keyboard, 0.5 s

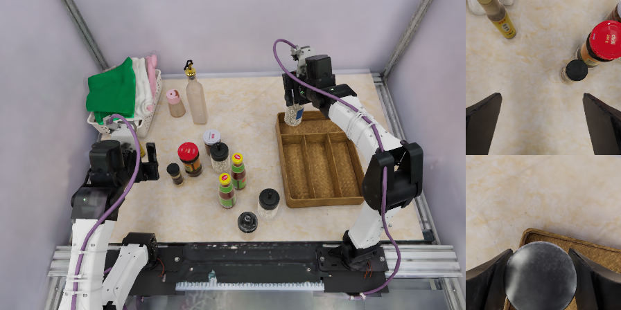R 175 744 653, -22 59 78, 96 0 28, 58. L -290 722 393, 0 58 82, 100 1 0, 88. Camera 952, -3 87 50, 100 4 0

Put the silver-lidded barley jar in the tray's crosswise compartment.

R> a1 f36 w4 i1 j1 x41
